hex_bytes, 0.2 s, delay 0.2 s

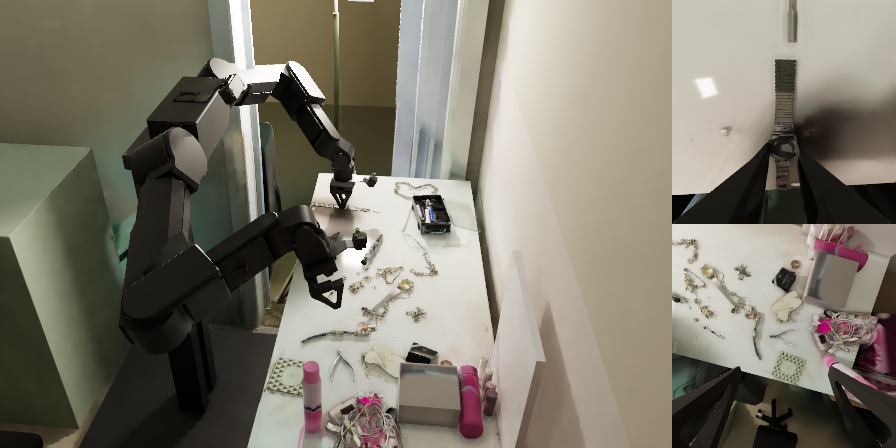R -8 825 976, 33 94 6, 16 0 -99, 99. L 21 1042 1643, 0 100 0, -19 0 -98, 30. Camera 1062, 0 56 83, 100 0 0

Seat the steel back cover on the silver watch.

8008008008008008000217F880580A800800800BB2
